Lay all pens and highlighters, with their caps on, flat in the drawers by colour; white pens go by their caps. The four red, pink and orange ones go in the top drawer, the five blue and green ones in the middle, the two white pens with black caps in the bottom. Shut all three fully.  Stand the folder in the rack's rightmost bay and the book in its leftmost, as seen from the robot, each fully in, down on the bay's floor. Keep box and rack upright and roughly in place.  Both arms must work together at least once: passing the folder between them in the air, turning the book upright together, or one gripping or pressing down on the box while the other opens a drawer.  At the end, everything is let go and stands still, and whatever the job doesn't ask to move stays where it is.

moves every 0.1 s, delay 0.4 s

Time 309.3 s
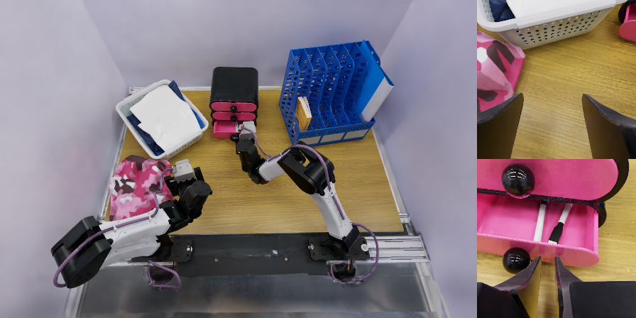C561 R498731409486520597599501514015 L446715357472524593595496530068

R505504520
R507502524499500499500
R507502519
R506503512
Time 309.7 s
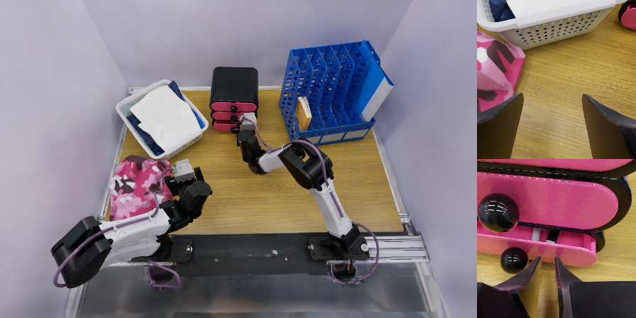C561 R499731418487520597599501513015 L446715357472524593595496530068

R506501495499500500500
R507499483500501501500
R510496470499501500509
R512486461500501501509
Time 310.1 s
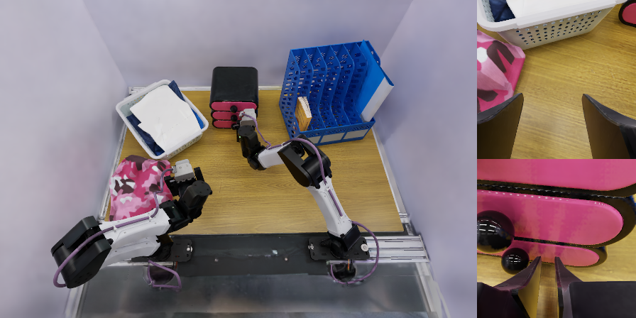C561 R499731423487520597599501513015 L446715357472524593595496530068

R512463461502500503528
R515453463503499504522
R517450471504500506530
R519454477504501506516
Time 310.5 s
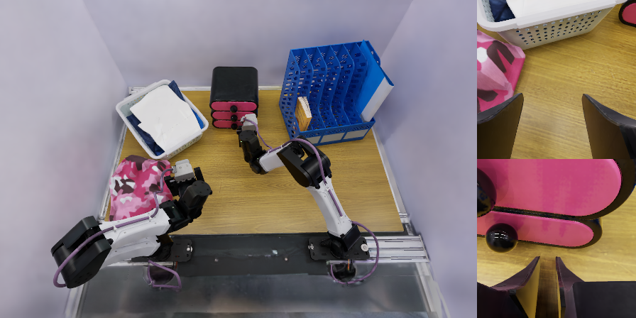C561 R503737418489524596599497512020 L446715357472524593595496530068

R515463481503501505521
R512470481502501505511
R508478487502500504508
R505484491501500504500
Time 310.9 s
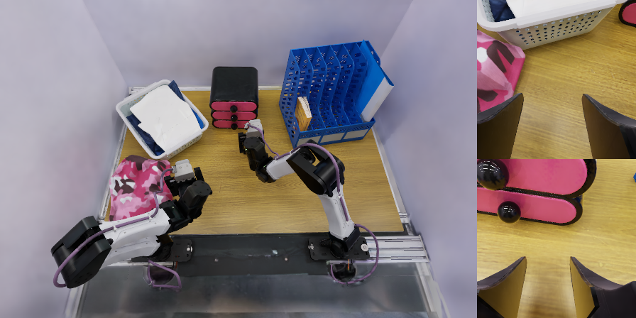C561 R507728406487525596599496514054 L446715357472524593595496530068

R504490495500500503500
R503492496
R503491497
R503491497
